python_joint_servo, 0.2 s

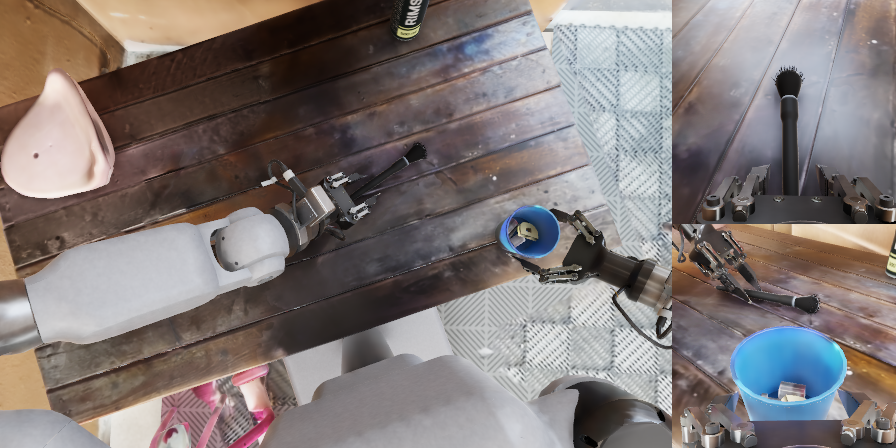R joints -150 60 86 123 41 10 -52, 187 -334 50, 64 56 -52, 65 -76 0, 87. L joints 140 60 -82 -120 -90 11 -12, 355 -117 13, 18 -68 -71, -97 -25 -1, 40. Camera 239 -29 800, 9 -1 -100, -33 -94 -2
right.servo_j([-2.620, 1.050, 1.499, 2.153, 0.712, 0.182, -0.911])
right.gripper.move(0.087)
left.servo_j([2.450, 1.046, -1.435, -2.095, -1.572, 0.185, -0.218])
left.gripper.move(0.040)

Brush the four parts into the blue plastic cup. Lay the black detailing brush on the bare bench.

right.servo_j([-2.652, 1.084, 1.548, 2.135, 0.747, 0.209, -0.969])
left.servo_j([2.405, 0.985, -1.428, -2.140, -1.573, 0.202, -0.193])
left.gripper.move(0.039)
